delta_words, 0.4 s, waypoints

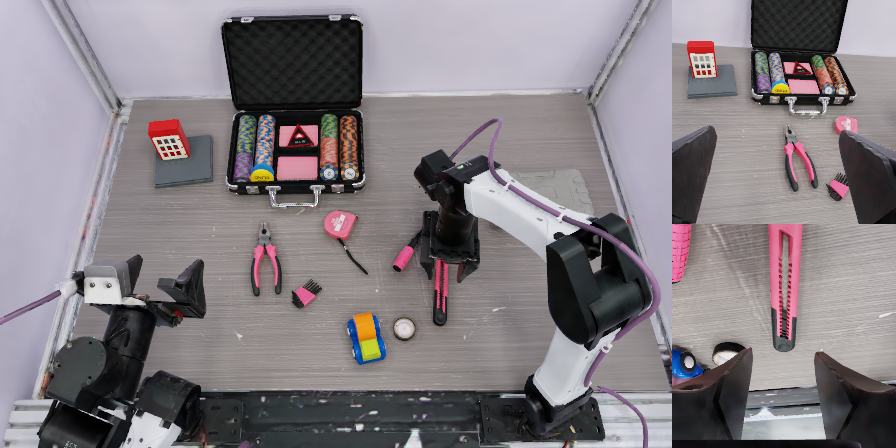R 178 896 404, 2 100 0, 99 -2 -12, 46. L -260 676 324, 11 -3 99, 98 -15 -11, 92. Camera 971, -2 87 49, 100 2 0

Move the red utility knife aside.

R right 3 down 55 away 9 tipnear 1 cw 1 tipleft 1 close 1 L right 0
